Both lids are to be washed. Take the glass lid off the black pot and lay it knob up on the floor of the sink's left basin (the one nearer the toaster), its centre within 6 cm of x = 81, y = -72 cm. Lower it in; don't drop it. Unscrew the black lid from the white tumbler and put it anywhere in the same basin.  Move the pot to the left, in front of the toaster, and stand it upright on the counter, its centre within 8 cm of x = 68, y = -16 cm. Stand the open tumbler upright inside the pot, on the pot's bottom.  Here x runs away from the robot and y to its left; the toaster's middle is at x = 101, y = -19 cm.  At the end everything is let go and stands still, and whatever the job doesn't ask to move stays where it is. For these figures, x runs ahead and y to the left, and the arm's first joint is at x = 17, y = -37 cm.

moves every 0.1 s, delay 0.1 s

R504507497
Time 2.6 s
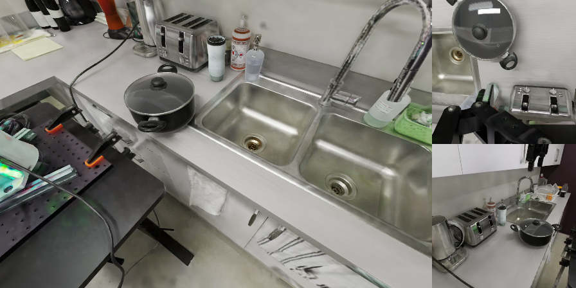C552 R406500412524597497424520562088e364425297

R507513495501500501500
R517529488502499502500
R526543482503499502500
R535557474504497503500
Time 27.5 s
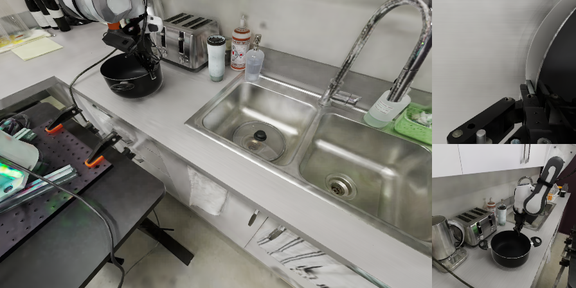C552 R432605419500600500418500558012e401449356

R500486497499500500540
R502467497500500500540
R502448497500500500540
R518434497503501498540
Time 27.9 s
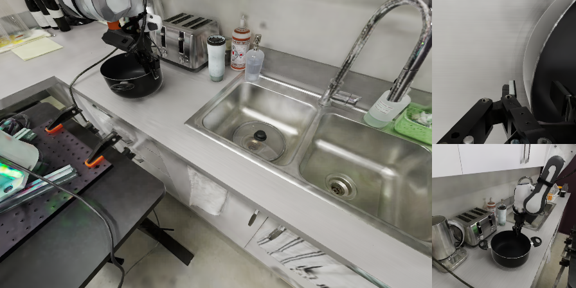C552 R432601421501600502418499558052e400447354

R533427495507501496536
R553435492512502492527
R567446489514502490518
R574458492516501487509
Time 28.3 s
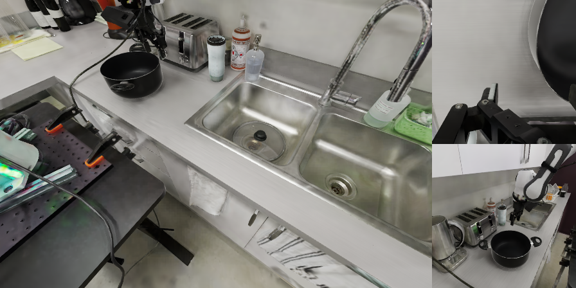C552 R443584424506599512420498560084e399441346

R576466496517501485500
R574473504516501485500
R572478511515501486500
R563488520512501488500
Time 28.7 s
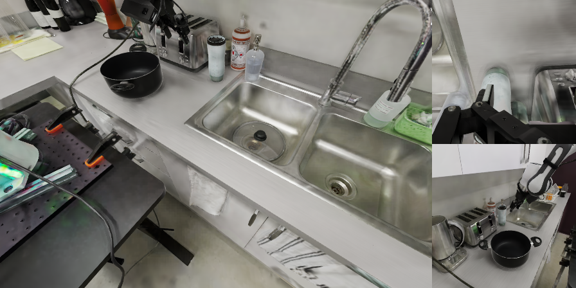C552 R467573425522593529422498563088e404439341

R558496528510501490500
R548502531507500492500
R541505530506499493500
R531505524504499495500
